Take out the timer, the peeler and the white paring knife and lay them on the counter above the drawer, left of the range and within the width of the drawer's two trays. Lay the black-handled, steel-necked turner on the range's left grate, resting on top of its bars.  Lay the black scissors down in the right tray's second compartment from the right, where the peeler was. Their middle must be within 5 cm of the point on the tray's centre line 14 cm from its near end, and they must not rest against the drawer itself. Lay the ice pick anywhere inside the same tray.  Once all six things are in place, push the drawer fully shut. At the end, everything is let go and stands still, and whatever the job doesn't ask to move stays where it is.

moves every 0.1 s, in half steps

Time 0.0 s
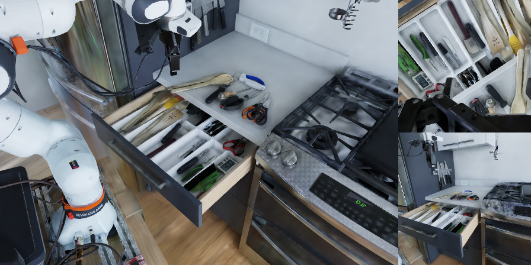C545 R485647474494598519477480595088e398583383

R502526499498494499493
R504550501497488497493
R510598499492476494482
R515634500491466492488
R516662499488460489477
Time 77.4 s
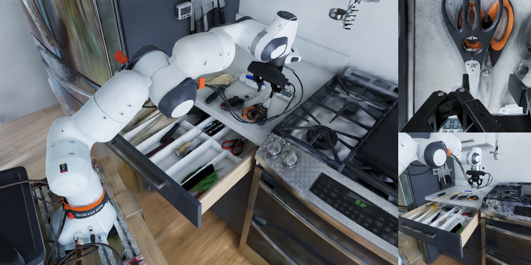C545 R576698503497599511419491558053e483623422

R519506501495482497500
R520504502498488499500
R520504502499492498500
R518506503500494500500
R518506503500494500500
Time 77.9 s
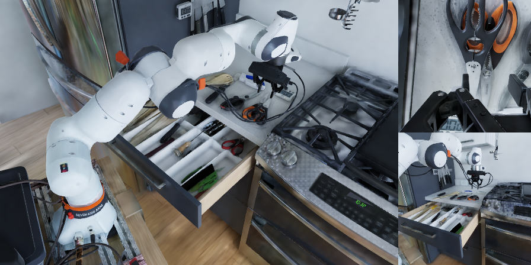C545 R576699503496600509416492554053e484625423

R518502503
R520492504
R520482504
R515478502
R508480500
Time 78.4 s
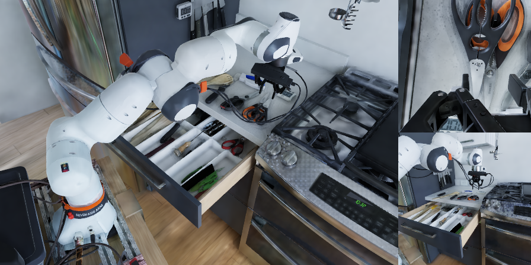C545 R578700503496600509415492552053e485628425

R502490499
hold
R496502499
R496502499
R496502499
R496502499
R498502499
R498502499
R498502499
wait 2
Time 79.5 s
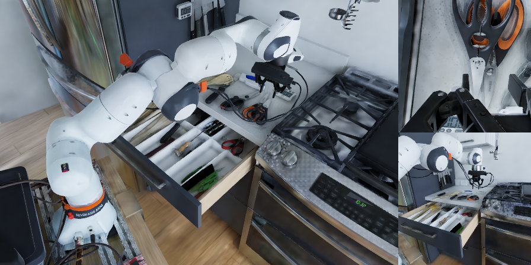C545 R579698503497600509415492552053e485628425

hold
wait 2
R499526496502506501500
R498550494503510503500
R500550494503510503500
R503554497505512503500
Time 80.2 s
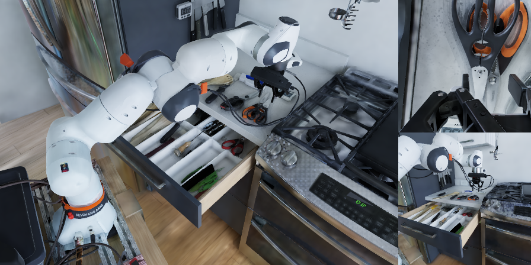C545 R578704501495600508416492554053e485628424

R505548503507510502500
R504542507509510502500
R505538511508508500500
R504534513508508500500
R504528513508508500500
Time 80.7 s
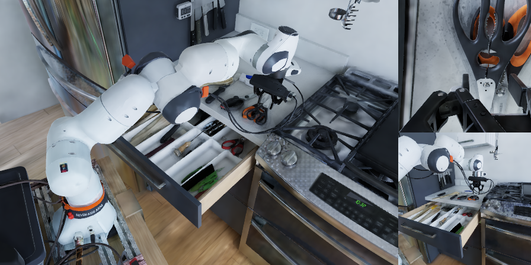C545 R578711500495600508417491555053e486629423

R504520513506506500500
R506518513506506500500
R506518513506506500500
R508520514508506500500
R508522514508506498500
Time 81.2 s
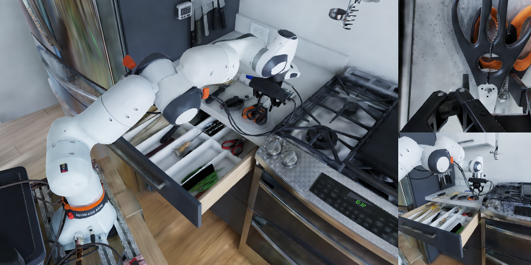C545 R578714500495600508417491556053e486630423

R508518514508506498500
R506512513506506500500
R506506513506506500500
R506504513506506500500
R506504513506506500500
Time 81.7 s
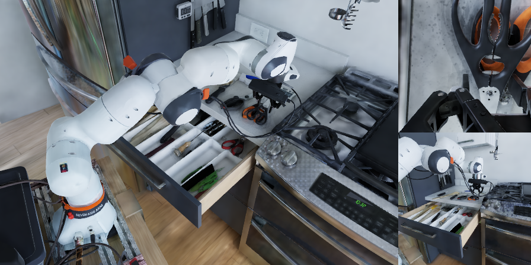C545 R578716500495599508417491556053e487630423

R506504513506506500500
R508502512506504500500
R507502508
R506500507
R504500505
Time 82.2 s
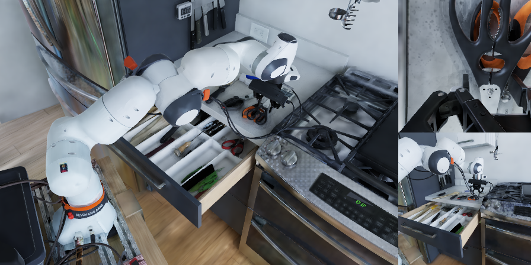C545 R578717502495599511419489557053e487631423

R503498503
R501498504
hold
hold
hold
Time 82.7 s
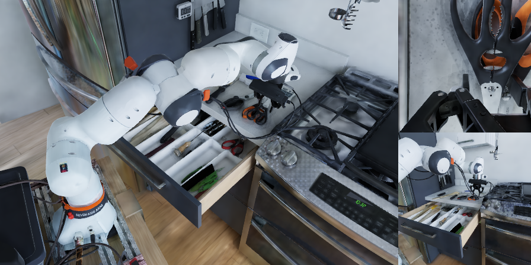C545 R579716502495599512419489558053e487631423

hold
hold
hold
hold
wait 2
R499500498499500498460
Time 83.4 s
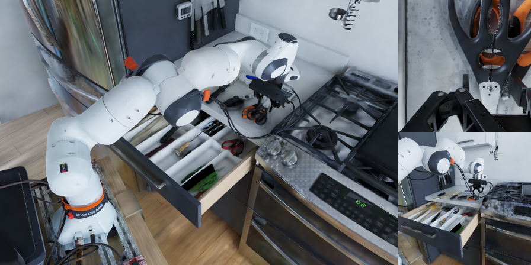C545 R579716502495599512419489557052e487631423

R499500498499500498460
R499500498499500498460
R499500498499500498461
R499500498499500498463
R499500498499500498463
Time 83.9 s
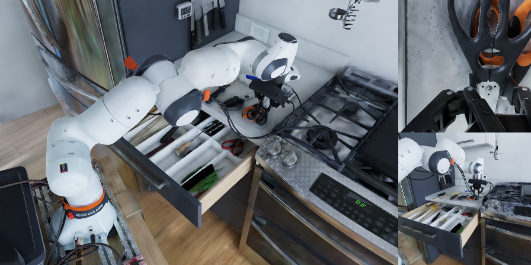C545 R579716502495599512419489557038e487631423

R499500498500500500463
hold
R497500497
R497500497
R497500497
R497500497
R497500497
R497486497
R499470496
R493452492
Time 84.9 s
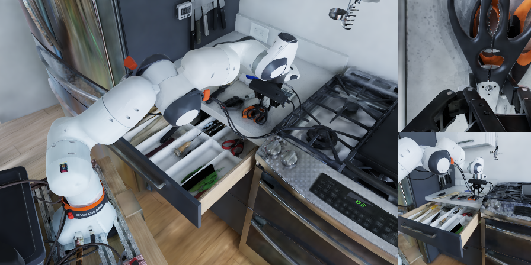C545 R579715503496599512419489557038e486630422

R486434488
R454412466498500501490
R424394448496502501490
R388414425493504496490
R400442432494506493490
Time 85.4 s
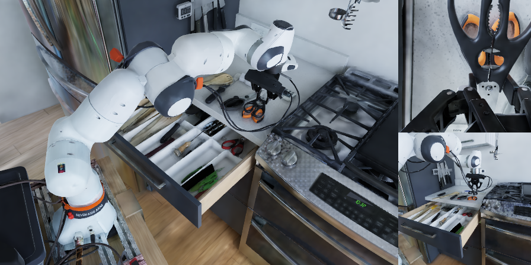C545 R572702498498599512418492557038e480616417

R377474418491508490490
R355500406488510487490
R339506396487510483490
R326504387486512481490
R317504380486512481490
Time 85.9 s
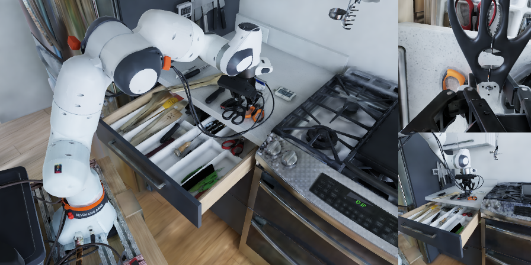C545 R550702485507600505421503561038e460595409

R317512380485512479490
R326512381487512477490
R349532393485516471490
R367552404482520468490
R397582420479522467490
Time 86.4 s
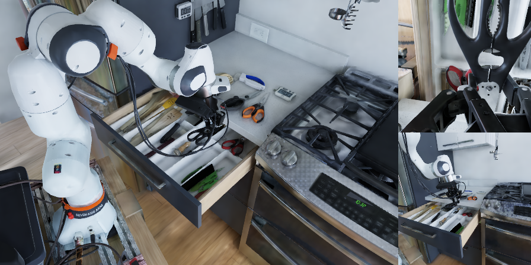C545 R519713464520598492429520567038e435583406

R421600440479522467490
R460572470489514476490
R490572495497508484490
R510574514501506489490
R524570524504504493490
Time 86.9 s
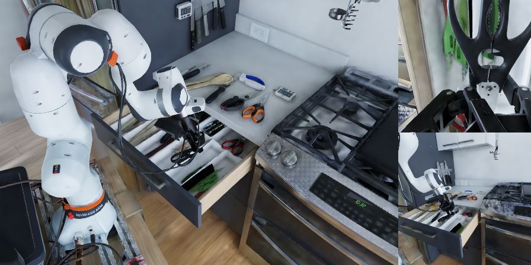C545 R507729454530593480437535569038e436583406

R526564532506502498490
R536538535506500498490
R543514537505500496490
R545498537505500494490
R545488537505498494490
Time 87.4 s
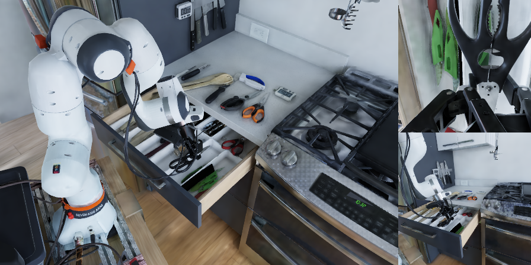C545 R505738453529594481438534571038e446587407

R541486533505498494490
R541486532505498494490
R536490529
R525494520
R514500511
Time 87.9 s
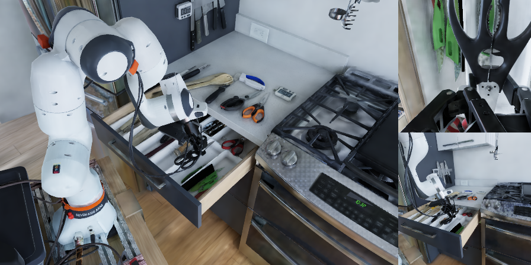C545 R510737457531593483438534571038e448587407

R505502503
hold
R497498497
R497496497
R499496496
R499496496
R499496496
R499496496
R499496496
R499496496
R498512494494500495490
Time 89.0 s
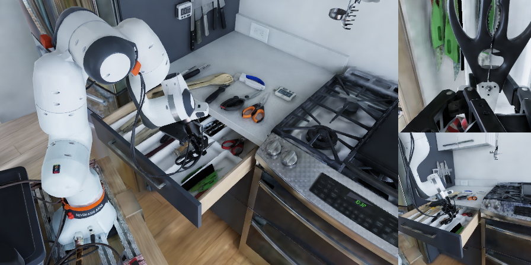C545 R511737458531593483438534571038e449588407

R496530495489498493490
R498540499491498492490
R495550506494500495490
R500552508
R505552509
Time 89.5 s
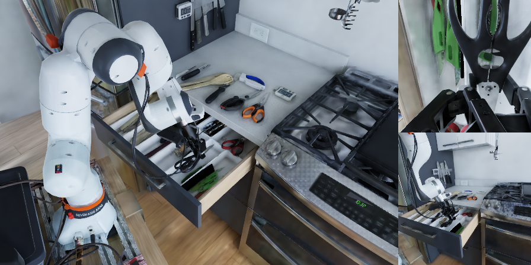C545 R510742456536591479440540569038e453590409

R505550509
R504550507
R502540508
R500536508505498511490
R499534511511498515490
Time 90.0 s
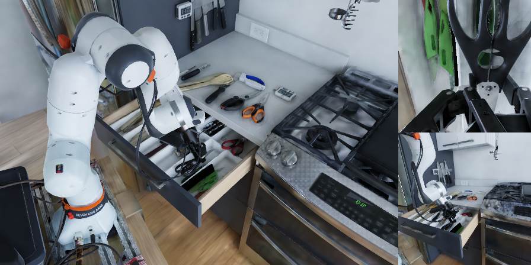C545 R510747456535591479440539569038e458593410

R499528511513496515490
R497530511520494523490
R497530511526492530490
R497532509530492537490
R496534507531494541490
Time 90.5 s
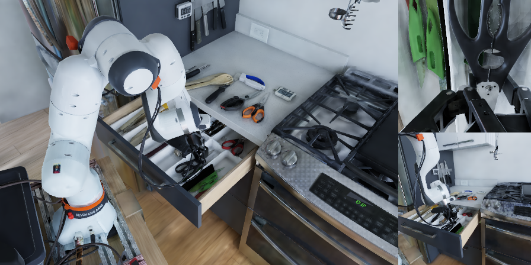C545 R510750457527596487436527572038e462594408

R495528506524494532490
R494520508517494522490
R495514512512494513490
R494508514509494508490
R496504516508496506490
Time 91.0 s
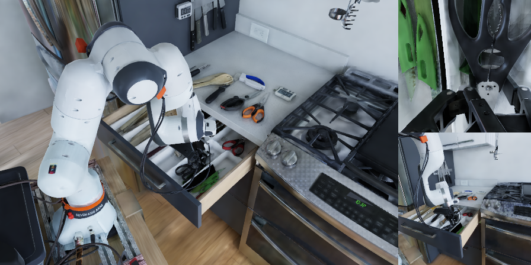C545 R510753456516599494433515573038e466597403

R496504516508496506490
R498504513508498506490
R497504511506498505490
R497504509
R498504507
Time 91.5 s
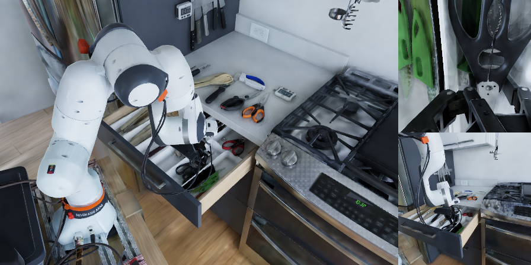C545 R510753458513599498431511572038e467597402

R497502505
hold
hold
hold
hold
R499498498499500498514
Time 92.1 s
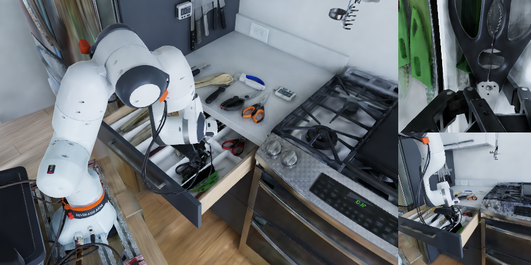C545 R510754458513599498431510572038e468598402

R499498498499500498505
R499498498499500498505
hold
R499500496
R499500496
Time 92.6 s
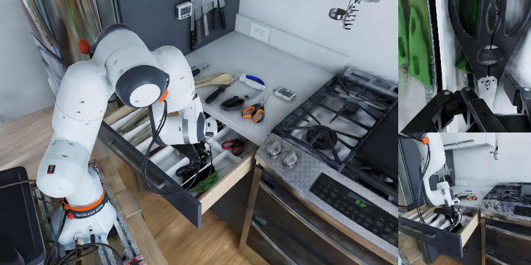C545 R510754459513599499431510572042e468598402

R500500494
R500500494
R502500493
R502498493
R501498496
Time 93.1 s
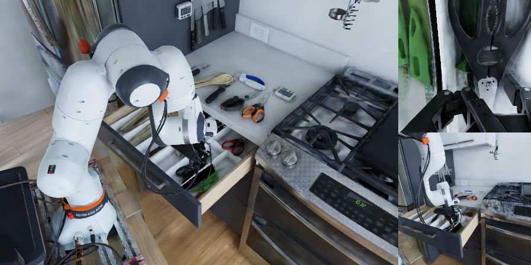C545 R510754458513599498431510572042e467597403

R501476496
R501456498
R499434498
R499418496
R490414495499498502500
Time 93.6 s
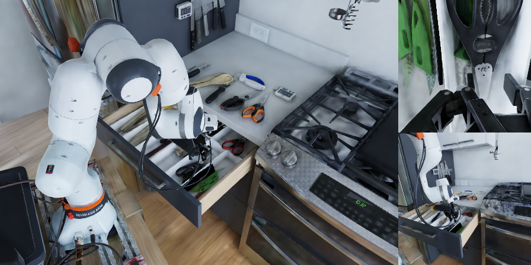C545 R510746461514599501433509573042e462594402

R484416494
R455436524504492513500
R430454552511488522500
R406474583520484532500
R395488601526482536500
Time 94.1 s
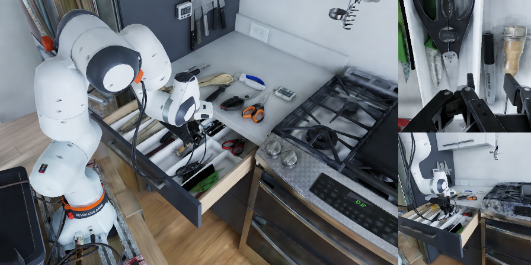C545 R500736471505600509430497572042e453588401

R392498614529482539494
R390504627532482543494
R406512624527486534495
R422516622520490525500
R446516604515494516500
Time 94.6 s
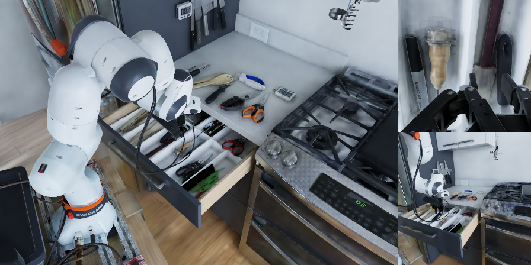C545 R481738489487597519426478564036e461593401

R461514585509498510500
R482508560508502506500
R497502539506502505500
R508498527506502505500
R510496520506502505500
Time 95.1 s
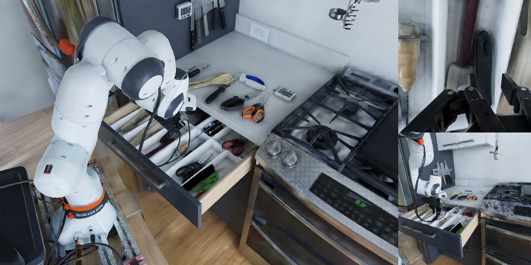C545 R477740496485597521426475563036e464595406

R510496520506502505500
R508496519506502505500
R505496517
R503498511
R502498506
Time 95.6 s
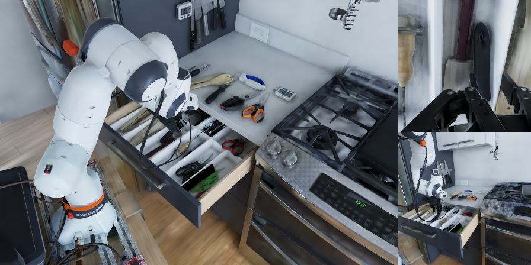C545 R478740498484596523427473563036e465596405

hold
hold
R499498496
R499498496
R497498497
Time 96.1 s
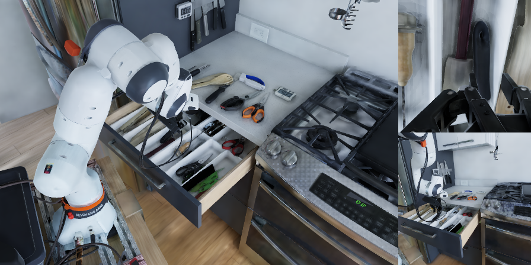C545 R478740498483596524428472563036e466597405

R497498497
R497500497
R497500497
R496500495
R496500495
R499500496
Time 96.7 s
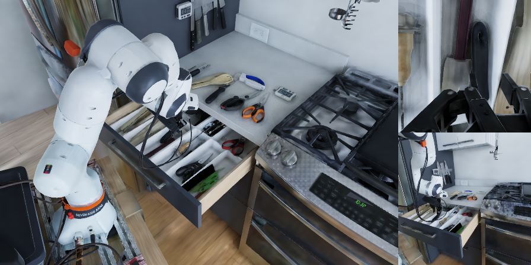C545 R478740498483596524427472563036e466597405

hold
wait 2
R507518504505502494500
R513530509510504493500
R514534511510504493500
R508540514512502490500
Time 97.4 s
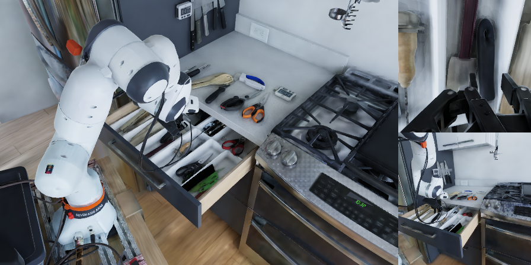C545 R479742498486595527428471563036e467598407

R506538519511502488500
R502534520509502489500
R496530520505502490500
R491526519505504490500
R491518517504504493500
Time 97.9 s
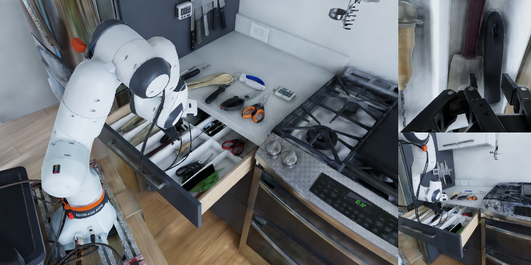C545 R480747500492595531426473562036e467600413

R491516513502504493500
R492514509500504494500
R495516506498504494500
R497514505496502495500
R497512505496502495500
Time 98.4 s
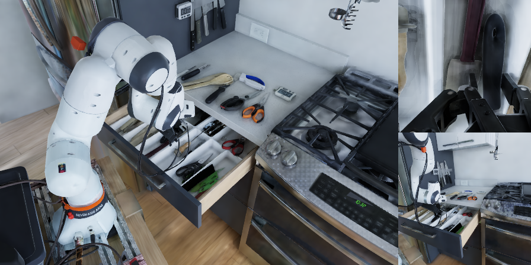C545 R479750501494595531426475563036e465600418

R502510506496502495500
R502506508498502494500
R502504508
R502502506
R502502506
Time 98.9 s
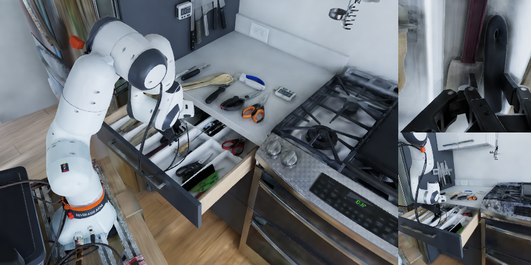C545 R479750501495595530425477563036e464600420

R502502506
R502502506
R499504504
R499504504
R499504502
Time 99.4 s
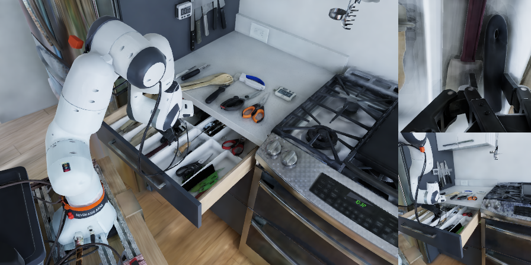C545 R479750501497595530426478563036e463600421

hold
hold
hold
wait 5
R500504500497500497500
R502504499494498493500
